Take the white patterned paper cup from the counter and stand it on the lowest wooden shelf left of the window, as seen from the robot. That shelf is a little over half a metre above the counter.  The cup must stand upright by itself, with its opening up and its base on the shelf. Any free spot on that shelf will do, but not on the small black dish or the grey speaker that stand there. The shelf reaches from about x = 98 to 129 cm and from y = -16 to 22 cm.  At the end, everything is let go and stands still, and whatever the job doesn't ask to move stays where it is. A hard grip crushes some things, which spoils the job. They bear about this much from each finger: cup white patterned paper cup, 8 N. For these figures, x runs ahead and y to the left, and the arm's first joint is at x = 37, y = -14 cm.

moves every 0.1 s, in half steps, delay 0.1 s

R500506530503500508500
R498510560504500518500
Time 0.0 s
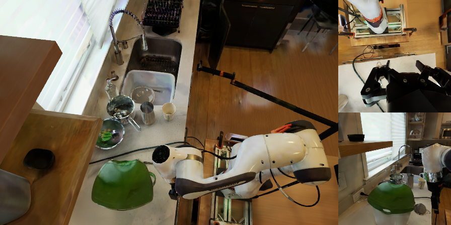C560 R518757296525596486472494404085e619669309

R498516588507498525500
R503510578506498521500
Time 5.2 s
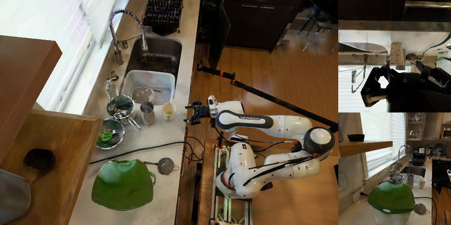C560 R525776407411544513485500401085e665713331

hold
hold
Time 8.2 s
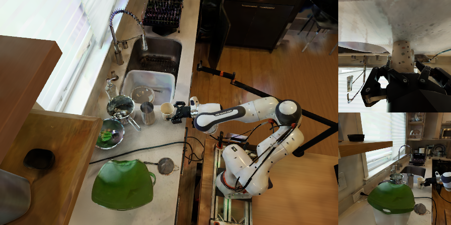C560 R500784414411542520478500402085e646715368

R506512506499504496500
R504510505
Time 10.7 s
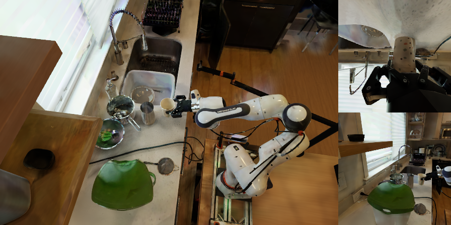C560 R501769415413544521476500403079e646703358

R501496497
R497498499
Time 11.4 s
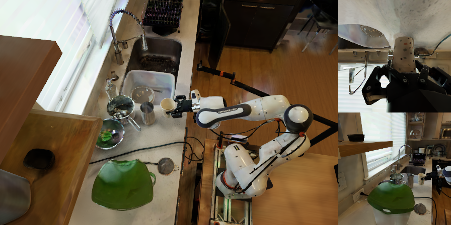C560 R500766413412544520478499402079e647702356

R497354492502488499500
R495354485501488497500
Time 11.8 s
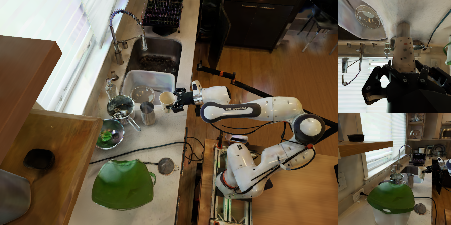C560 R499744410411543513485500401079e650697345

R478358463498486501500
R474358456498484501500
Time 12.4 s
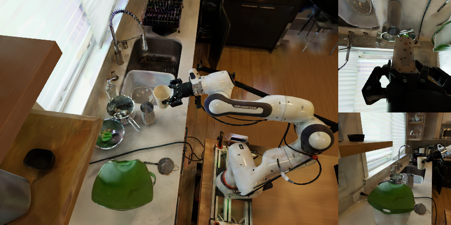C560 R493715398411545503497501400079e650693337

R464362430498484505500
R458362424498482505500
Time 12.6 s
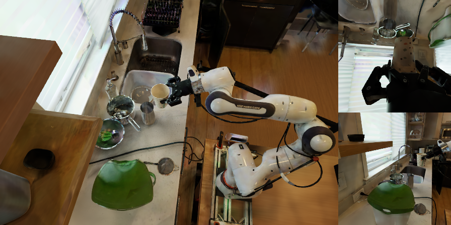C560 R491705393411546500501502400079e650692336

R452364420496482506500
R449368417495482504500
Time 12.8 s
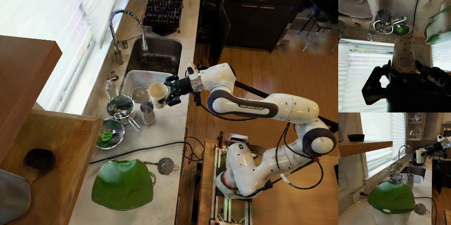C560 R489696387411545497505502400079e649691336

R444370416497482503500
R441374413496482501500
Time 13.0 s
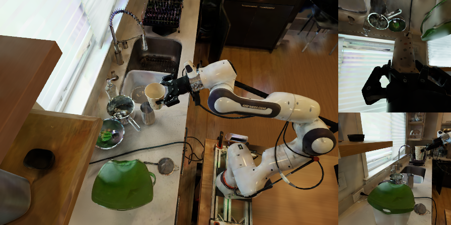C560 R486688380411545492509501400079e647690337

R436374412496482501500
R434378411496482501500
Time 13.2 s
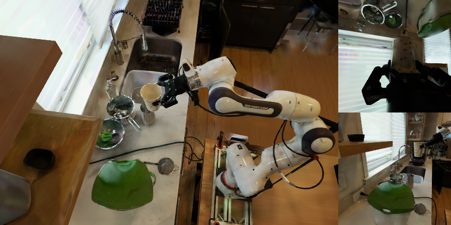C560 R483679372411545488514501401079e645688338

R431378410498482501500
R430380406499482503500
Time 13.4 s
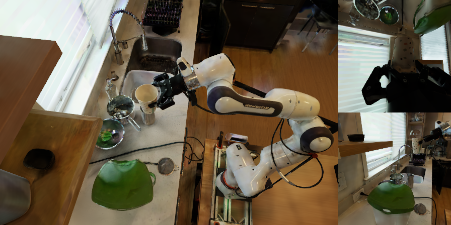C560 R479672365412545484518501402079e641685339

R429382404499482503500
R428384401497480503500
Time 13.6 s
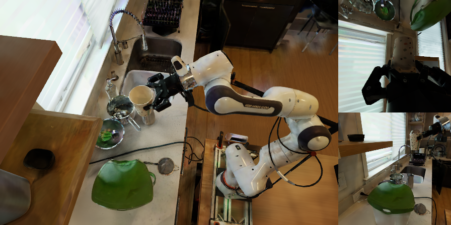C560 R475664357413545481522501402079e637682340

R425386399496480501500
R423388398496480501500
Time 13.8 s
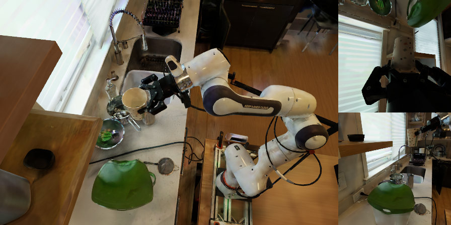C560 R471658349414545477527501404079e632679340

R422388396496480501500
R440414428499486503500
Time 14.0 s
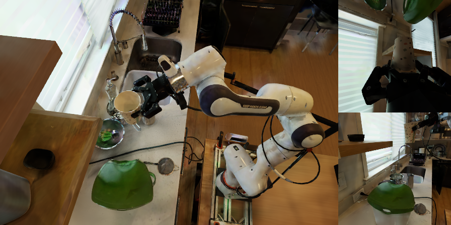C560 R466651342415545472531501405079e626676341

R458438460499490503500
R477460489
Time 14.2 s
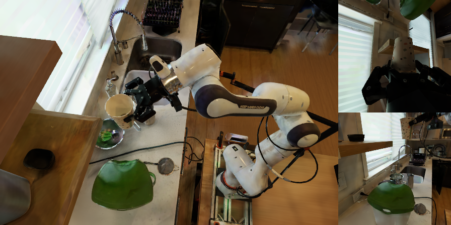C560 R462647335416545469535501406079e621674340

R492470501
R497472503495496504500
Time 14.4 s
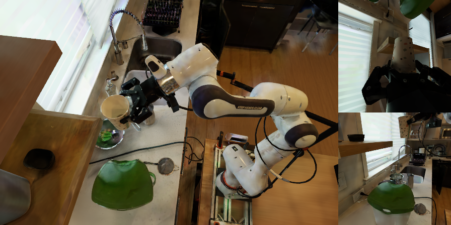C560 R460645334417546469535501406079e619673340

R499474503495496504500
R497480503
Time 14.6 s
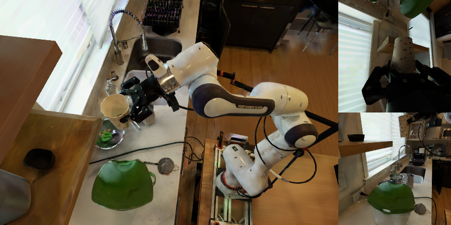C560 R460644334416545469535500406079e618673340

R496488499
R495496498
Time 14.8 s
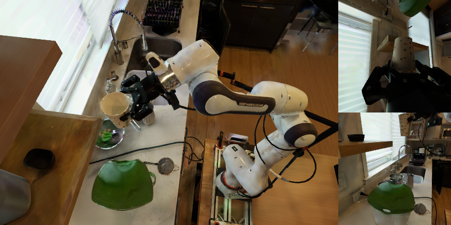C560 R460642335416544468536499407079e618673340

R495500498
hold
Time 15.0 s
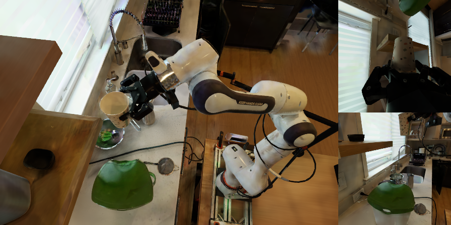C560 R460642335416544467536499407079e617672340

hold
hold
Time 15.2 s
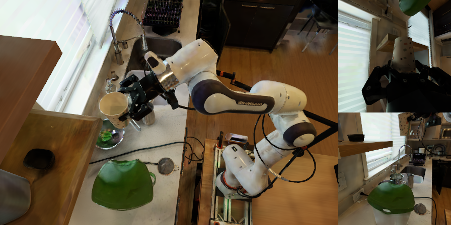C560 R460642334416544467537500407079e617672340

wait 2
R473500495
R443498489
R415498482
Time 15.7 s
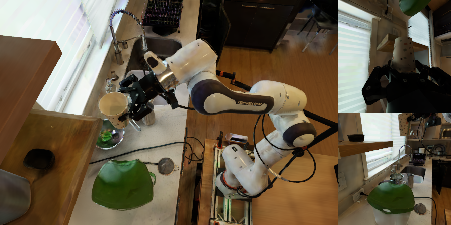C560 R459642334417544467537500407079e616672340

R420496484
R409494484
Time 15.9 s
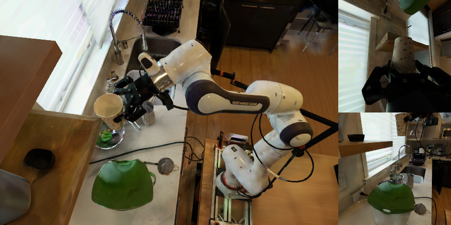C560 R454643333417544466538499407079e612671340

R407492485
R399490485
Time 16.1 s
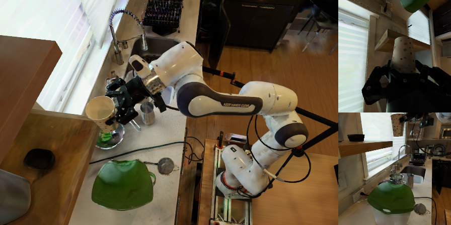C560 R448643331417545466538499408079e607669339

R416490490
R413492489501506504500
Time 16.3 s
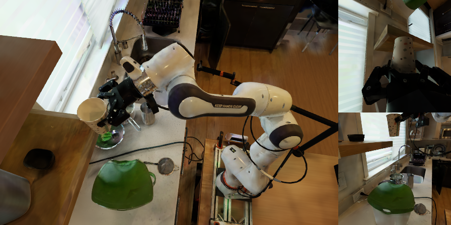C560 R442643329418545465538499408079e602668337

R409494490501506504500
R407494489
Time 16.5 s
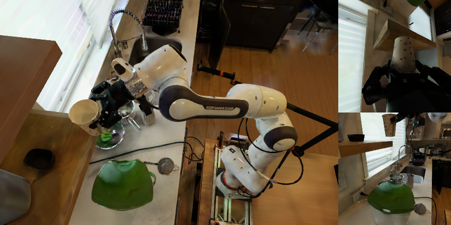C560 R436643328417545466538499408079e596667335

R421496492
R428504496503504503500
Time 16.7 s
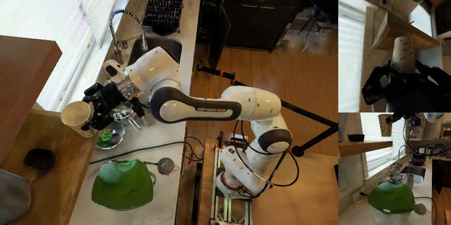C560 R431644327417544465538499408079e591666333

R440508498
R448512502
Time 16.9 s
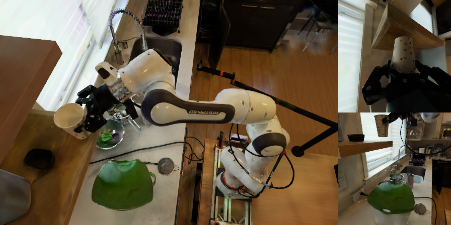C560 R426644325417544466538500408079e587666330

R463518505
R476520509501506502500
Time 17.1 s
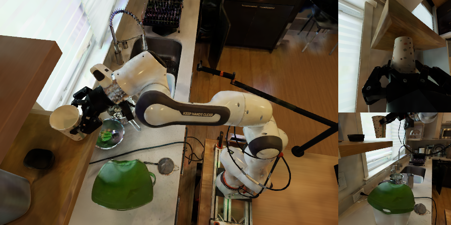C560 R423646325417545466538500408079e584666329

R486520509
R493516509
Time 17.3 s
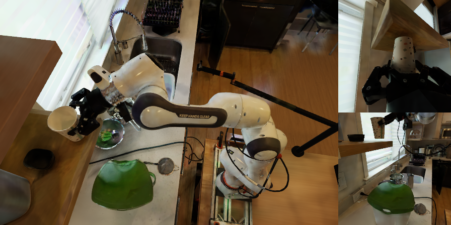C560 R421647325417545467538501407079e582666328

R497520510
R499524509
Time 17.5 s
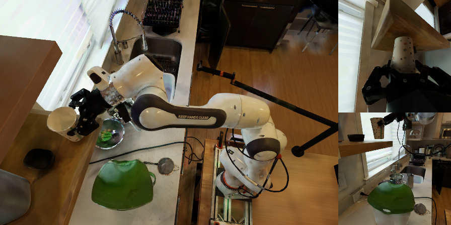C560 R420647325417545467537501407079e582666327

R499528509
R501528508
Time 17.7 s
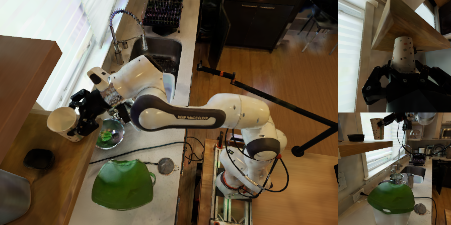C560 R420648325417545467537501407079e582666327

R503522508
R505516507
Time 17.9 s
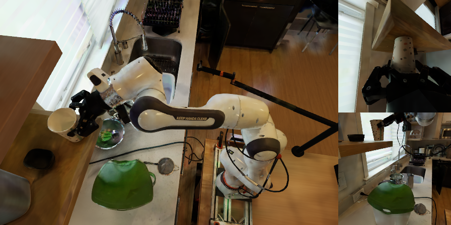C560 R420650325417545468537501407079e582666327

R506512506
R508512505
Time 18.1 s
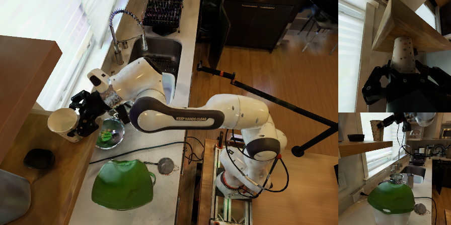C560 R419650325416545468536501407079e582666327

R508510504
R508506499
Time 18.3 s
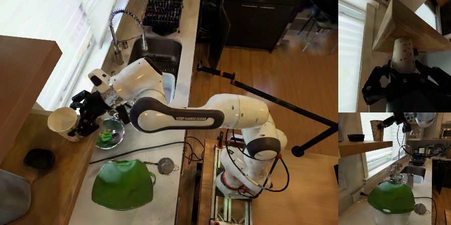C560 R419651326416544468536501407079e583666328

R507502495
R505498496
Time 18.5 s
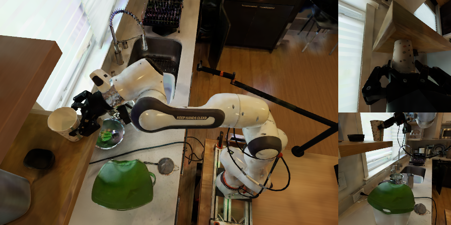C560 R420652326416544468536500407079e584666329

R501498497
hold
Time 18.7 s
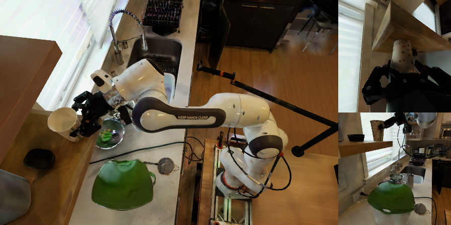C560 R421652326416543467536500407079e584666329

R497500503
R497502503
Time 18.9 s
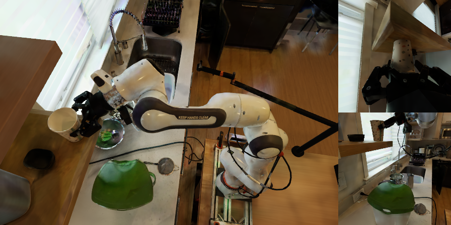C560 R421652325416543467537500407079e585666329

R497500503
R496500501
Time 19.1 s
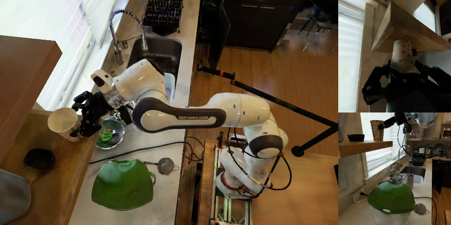C560 R421652326416544467537501407079e585666329

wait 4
R497502503500502500506
R499504503500502500506
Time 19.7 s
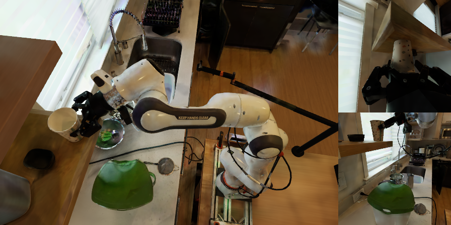C560 R421652326416544467537501407079e584666329

R511504507500502500505
R521506511
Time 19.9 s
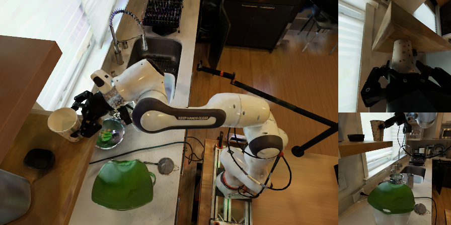C560 R421652326416544468536501407085e584666329

R550504520
R575500526
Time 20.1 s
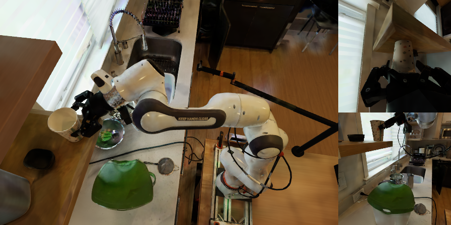C560 R421652327416544469535502406085e585666330

R596488531
R602478529494496500500
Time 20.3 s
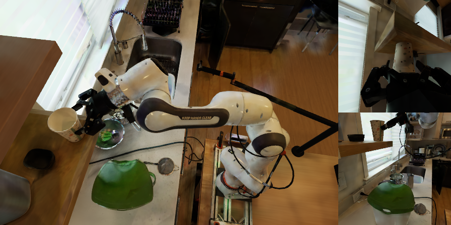C560 R424652329416545470534503406085e589666332

R597478522494494500500
R576488511495494498500
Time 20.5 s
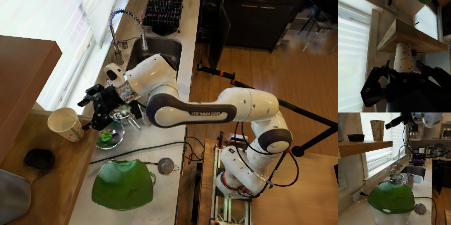C560 R430649332415543470534502406085e594667334

R571470508497494497500
R567450510
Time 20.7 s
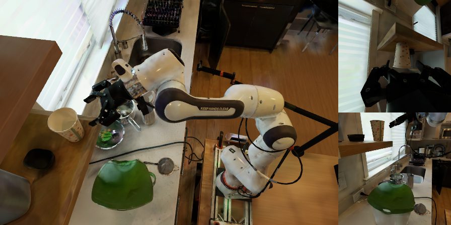C560 R436647334415542469535501406085e598667337

R553456504
R537470503
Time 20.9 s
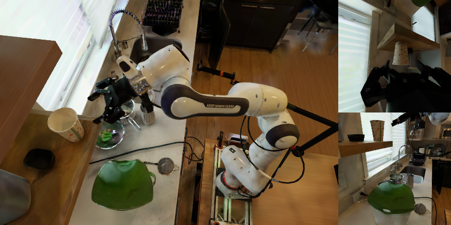C560 R440644334415542468536501407085e601668338

R520488501
R510500498
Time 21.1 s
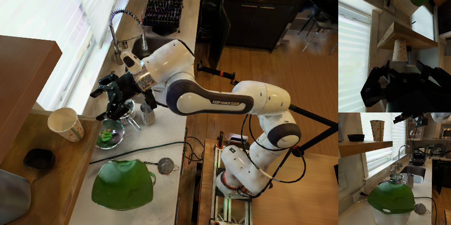C560 R442641335415542467536501407085e602668338

R506504498
R506504498
